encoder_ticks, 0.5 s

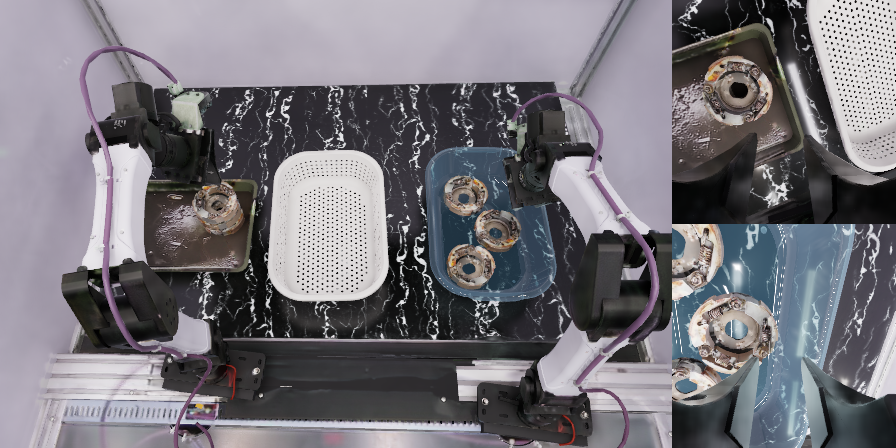R joints 6 102 78 -43 6 -10, 390 -285 115, 42 -6 -91, 22 -96 17, 37. L joints 17 82 81 -62 24 20, 310 342 230, 53 -27 -81, -20 -96 19, 41. Camera -161 -2 973, 47 10 -88, 13 -99 -4
2118,3208,2941,1563,2116,1939,37,2241,2981,2974,1344,2323,2273,41

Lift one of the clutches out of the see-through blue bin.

2115,3211,2934,1560,2120,1947,36,2098,2855,2946,1379,2317,2265,41
